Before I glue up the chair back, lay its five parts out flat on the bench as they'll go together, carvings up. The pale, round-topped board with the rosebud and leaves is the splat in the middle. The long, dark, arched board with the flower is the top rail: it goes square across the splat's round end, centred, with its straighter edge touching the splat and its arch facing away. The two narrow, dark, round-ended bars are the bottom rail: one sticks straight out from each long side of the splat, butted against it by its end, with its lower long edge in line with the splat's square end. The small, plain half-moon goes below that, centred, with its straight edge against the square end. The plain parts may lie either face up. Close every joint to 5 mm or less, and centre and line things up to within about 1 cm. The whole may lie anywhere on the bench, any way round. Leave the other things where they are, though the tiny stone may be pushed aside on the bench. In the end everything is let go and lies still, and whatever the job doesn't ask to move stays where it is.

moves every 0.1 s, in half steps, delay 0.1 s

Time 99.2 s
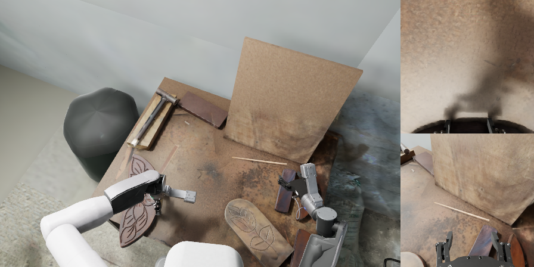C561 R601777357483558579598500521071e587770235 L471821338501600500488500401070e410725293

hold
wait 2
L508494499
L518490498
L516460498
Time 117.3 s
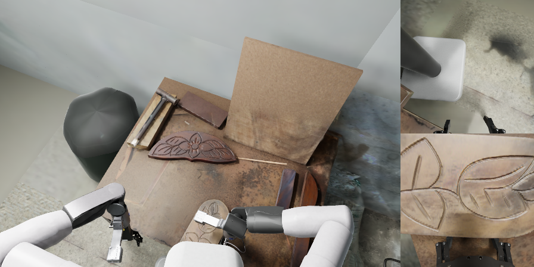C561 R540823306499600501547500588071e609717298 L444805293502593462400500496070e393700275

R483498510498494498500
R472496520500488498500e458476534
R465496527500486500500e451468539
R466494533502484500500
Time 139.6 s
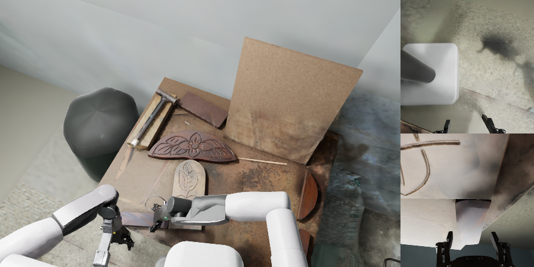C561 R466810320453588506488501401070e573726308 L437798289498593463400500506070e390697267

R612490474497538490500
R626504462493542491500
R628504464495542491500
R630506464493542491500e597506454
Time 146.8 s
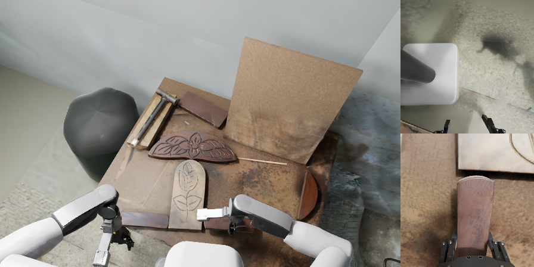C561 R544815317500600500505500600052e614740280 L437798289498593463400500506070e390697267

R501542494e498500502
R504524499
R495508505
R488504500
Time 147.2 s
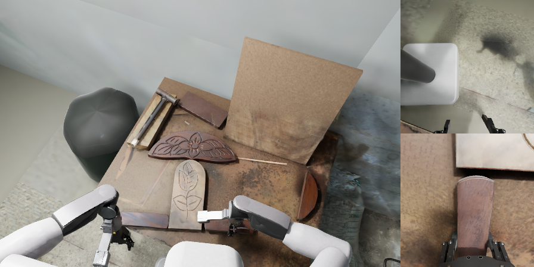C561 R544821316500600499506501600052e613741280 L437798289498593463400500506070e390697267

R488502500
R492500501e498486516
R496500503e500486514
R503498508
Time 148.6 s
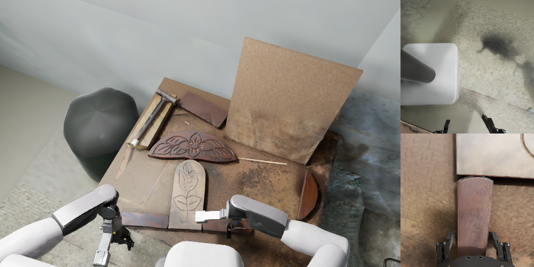C561 R542821316500600499505501600070e613739281 L437798289498593463400500506070e390697267

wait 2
R498470500502500512500
R498440500501500524500
R526442511501490524500
R551454519500482518500
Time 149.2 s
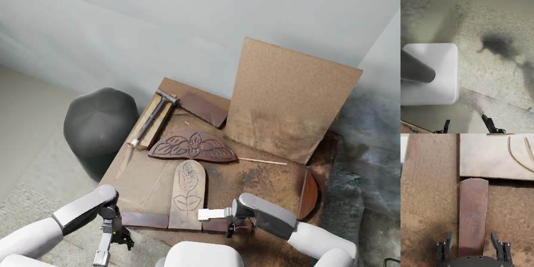C561 R542812317486599499501501600070e619735277 L437798289498593463400500506070e390697267

R589478530499472506500e555434474
R613492543502460500500e546430483
R634502552503458495500
R636504552501458496500
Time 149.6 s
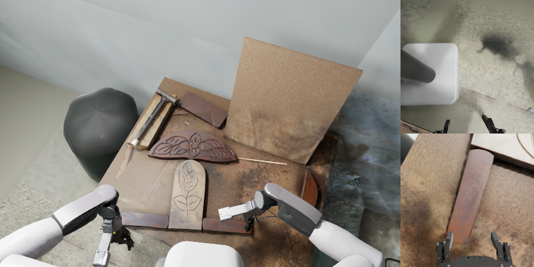C561 R562810323483598495472500596070e628725272 L437798289498593463400500506070e390697267

R636506548501456496500
R632506550501456496500
R632506548501456496500
R630504549502456498500
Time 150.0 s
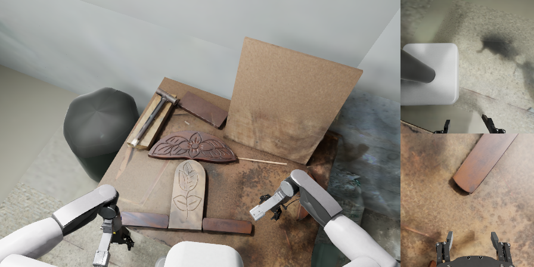C561 R589811333488599491440500580070e631720272 L437798289498593463400500506070e390697267

R632504546502456498500e493480523
R628506549502456498500e487484534
R624502549502458498500
R616502547502460498500
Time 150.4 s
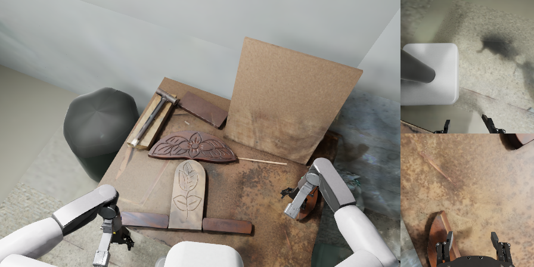C561 R615812342493599488416500554070e628717277 L437798289498593463400500506070e390697267

R594504537502468500500
R573504532502474502500
R553500521502482498500
R561488518501482494500e457428567
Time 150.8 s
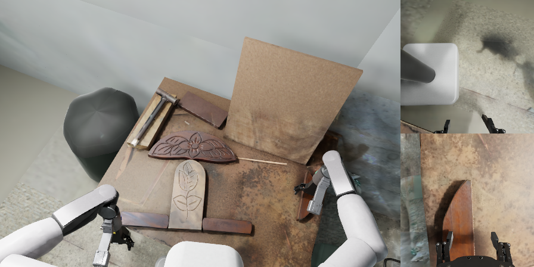C561 R627815347492599489407497537070e623714286 L437798289498593463400500506070e390697267

R556482512499488492500e470454543
R536484509499494492500e483478523
R513490504
hold
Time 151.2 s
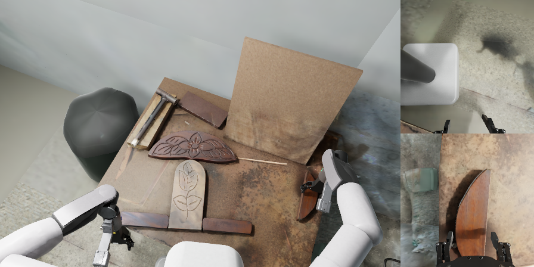C561 R634813349497599488406501533070e619707292 L437798289498593463400500506070e390697267

hold
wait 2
R500518498
R500536498
R499546494
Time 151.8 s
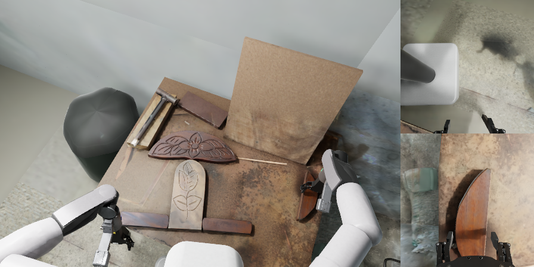C561 R634816349496599489406500533070e618709293 L437798289498593463400500506070e390697267

R499546494
R501532496
R500518498
R500508500502500500479
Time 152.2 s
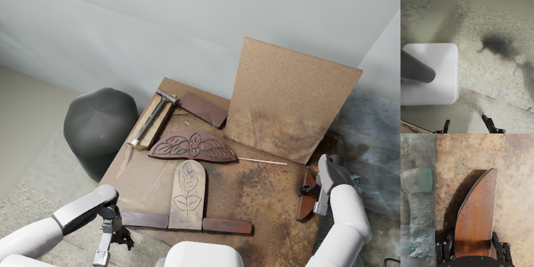C561 R634822348496599488406500533070e615713294 L437798289498593463400500506070e390697267

R498504500502500500479
R500502500500500500487
R500500500500500500486
R500500500500500500486
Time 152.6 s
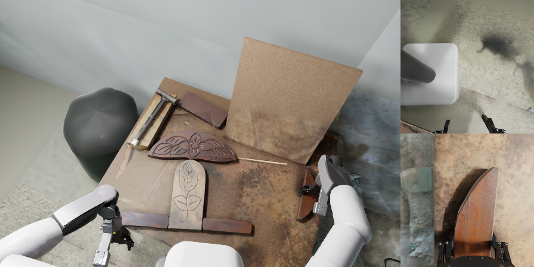C561 R634822348496599489406500533063e616712294 L437798289498593463400500506070e390697267

R500468500
R500434500
R482426499502506500490
R461438493502512502490
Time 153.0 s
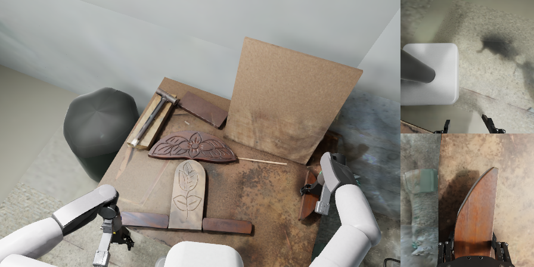C561 R633813347497599489406501535063e620706291 L437798289498593463400500506070e390697267

R426466476500518502490
R405484467500524500490
R385494455498524500490e531490459
R381496456500526500490e529506460
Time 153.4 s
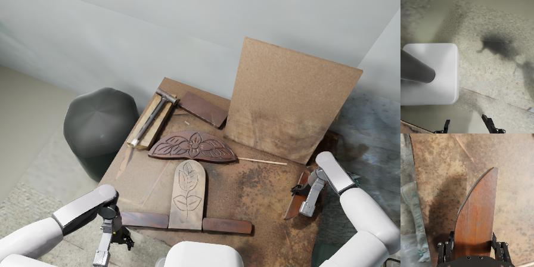C561 R615809341496599489414502551063e626698285 L437798289498593463400500506070e390697267

R371500455501528504490
R374502451501528504490
R376502453500528502490
R377500455498528502490
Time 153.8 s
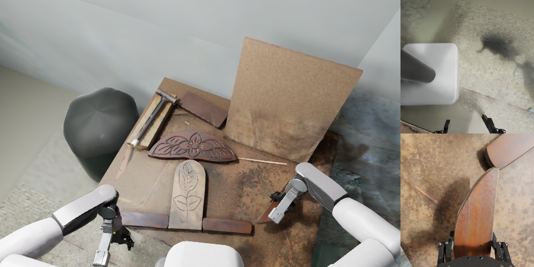C561 R590810332492599492429500570063e628700281 L437798289498593463400500506070e390697267

R374502453498526502490e492522513
R374504451500526500490e486530518
R372504447498526502490
R370504449498526502490
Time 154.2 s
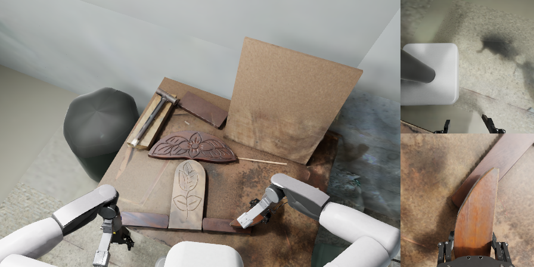C561 R565810323491599494447500585063e625704285 L437798289498593463400500506070e390697267

R372504453498526502490
R372504449498526502490
R374504449500526502490e447566540
R372504447498526502490e438580535
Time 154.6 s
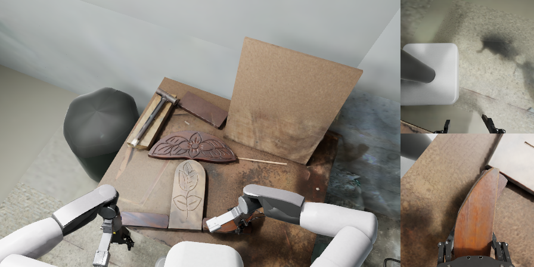C561 R541811315490599497467499594063e616713293 L437798289498593463400500506070e390697267

R369506443496528503490
R367504446498526502490
R372504447499524504490
R378504448497526505490
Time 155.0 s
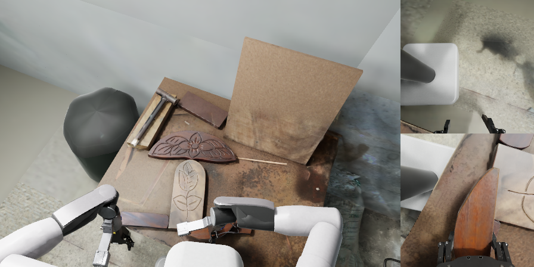C561 R515811304487599497486501599063e601725300 L437798289498593463400500506070e390697267

R403504469502526498490e387464560
R405502473503526495490e385482546
R424502476503520494490e405494531
R443502482503514495490e428500518
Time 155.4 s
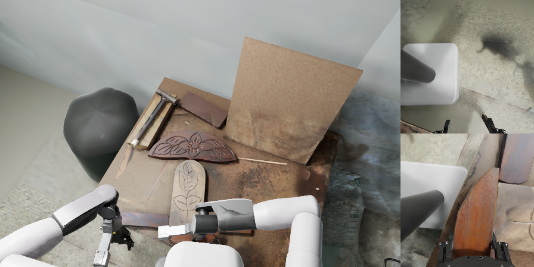C561 R501812299488599498502502600063e587724306 L437798289498593463400500506070e390697267

R469500494
R492500501
hold
hold
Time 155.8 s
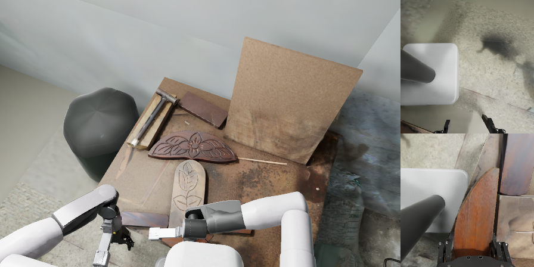C561 R497812298488599500504501600063e581724308 L437798289498593463400500506070e390697267

hold
R498514500
R500528498
R501536494e483486508
R499536492e477480511
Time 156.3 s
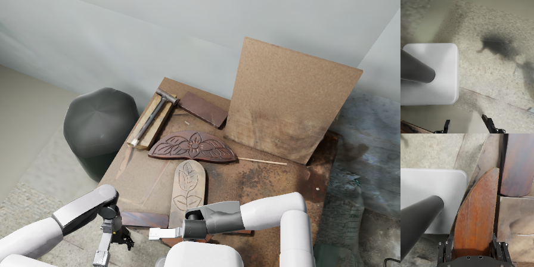C561 R497817297487599499504501600063e580724308 L437798289498593463400500506070e390697267

R503526504
R503520504
R500510502500500500514e487486506
R500504498500500500509e489484506
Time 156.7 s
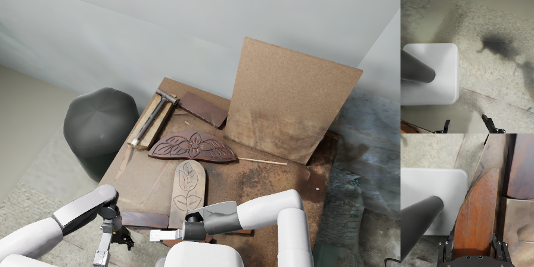C561 R497821297488599499504501600064e577722309 L437798289498593463400500506070e390697267

R501500504502500500507
hold
hold
hold
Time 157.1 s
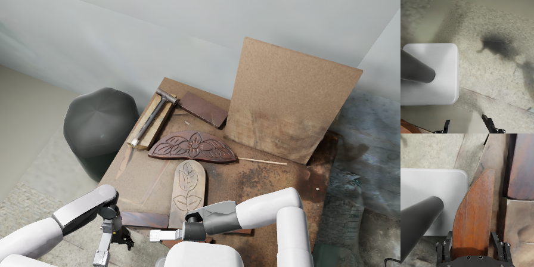C561 R497821298488599500504500600070e576721310 L437798289498593463400500506070e390697267

hold
R498496498516500498500
R498490498532500496500
R492486483534498497500
R490486483534496499500e460508500
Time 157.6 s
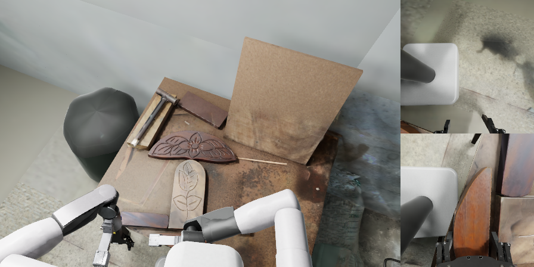C561 R497819300491597520505480598070e573723309 L437798289498593463400500506070e390697267

R493492491522496499500e462492505
R499492506516496498500
R500494518510500499500
R500500512
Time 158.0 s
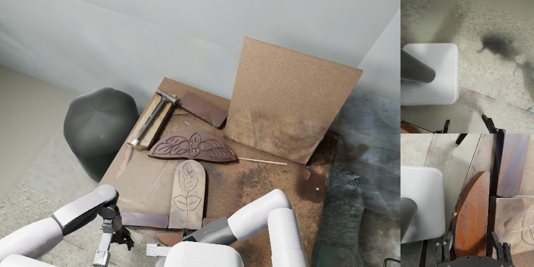C561 R496817300491594532503468595070e569724309 L437798289498593463400500506070e390697267

R500500516
R501498520e499482506
R501498520e501482506
R501498520
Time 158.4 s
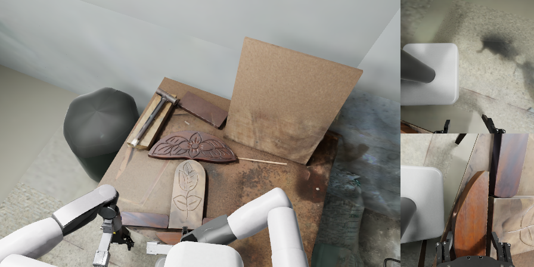C561 R496818302491594532503468595070e569722310 L437798289498593463400500506070e390697267

R502498514
R501498510
R501498508
R501500506
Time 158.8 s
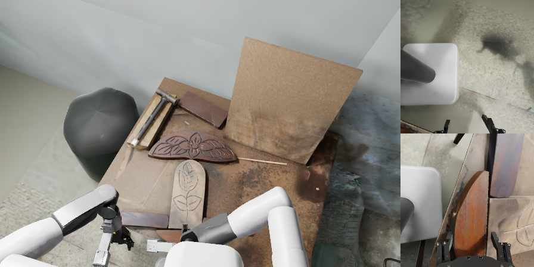C561 R496817303491594532503468595070e569721310 L437798289498593463400500506070e390697267

R501500506
R501500506
R501498504
hold
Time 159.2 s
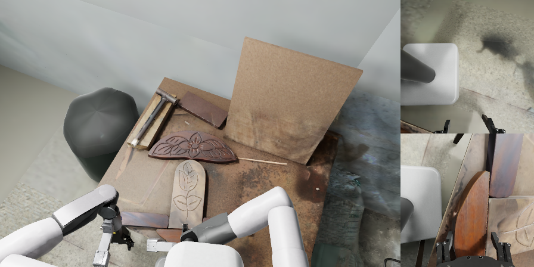C561 R496817304491594532503468595070e569721310 L437798289498593463400500506070e390697267

hold
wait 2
R499496492
R500490482
R498476482
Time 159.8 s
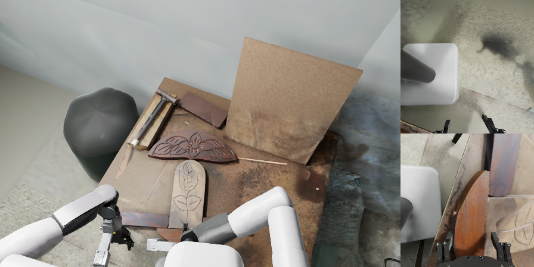C561 R497816303492594533504467594070e569720310 L437798289498593463400500506070e390697267

R494466489
R496460499
R498460500
R523452495484498502500e536438511
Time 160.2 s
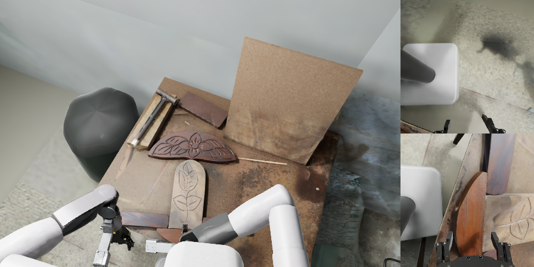C561 R497809302491594532503468595070e572715311 L437798289498593463400500506070e390697267

R549446491468496502500e574418508
R564450507468496500500
R564462507466498501500
R547476504474500500500e555448488
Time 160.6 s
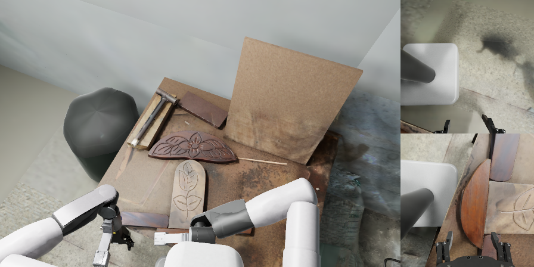C561 R508801299490599506499494600070e583704311 L437798289498593463400500506070e390697267

R529484506486502500500e522442495
R515492506
R507498505
hold
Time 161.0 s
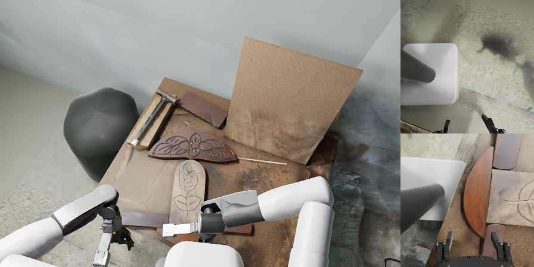C561 R511798300490600500500500600070e589698310 L437798289498593463400500506070e390697267

R499502496
R499502496
R499502496
hold
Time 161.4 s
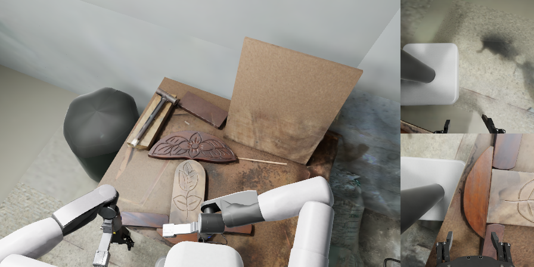C561 R511798300490599500500500600070e589698310 L437798289498593463400500506070e390697267

hold
hold
hold
hold
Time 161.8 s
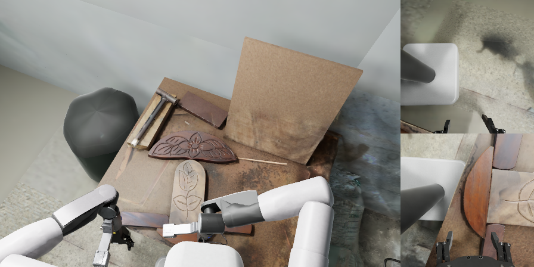C561 R511799300490599500500500600070e589698310 L437798289498593463400500506070e390697267

hold
hold
hold
hold
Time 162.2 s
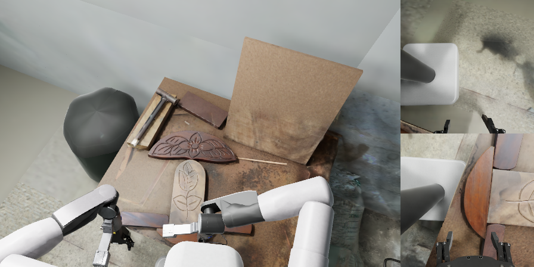C561 R511799300490599500500500600070e589698310 L437798289498593463400500506070e390697267

done
